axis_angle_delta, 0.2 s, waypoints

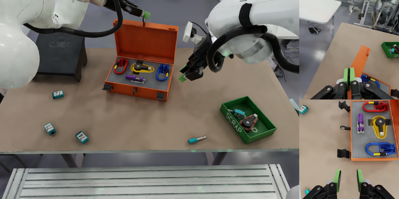R 461 -129 171, 13 56 -82, 97 -23 0, 31. L 694 -1 269, 9 -87 -49, -94 -23 24, 0. Camera -135 12 713, 66 -3 -75, -2 -100 2

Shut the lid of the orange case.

right position: 0.0 0.0 0.0; gripper: 3.1
left position: -2.9 0.7 -0.2; rotation: 0.71 -0.43 -0.56 2.0; gripper: 0.0
